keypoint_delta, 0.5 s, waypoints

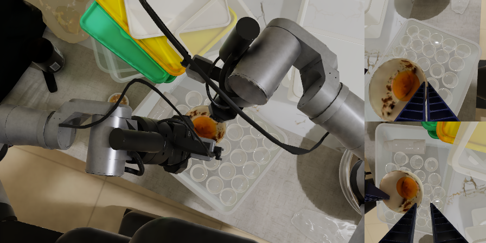R 87 787 160, -21 98 -2, 50 12 86, 26. L 42 831 68, 63 78 -1, -17 13 -98, 5. Camera 965, 0 99 15, 100 0 0

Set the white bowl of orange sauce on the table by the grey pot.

R491537496502501504498500496 L499500500501501505500502496
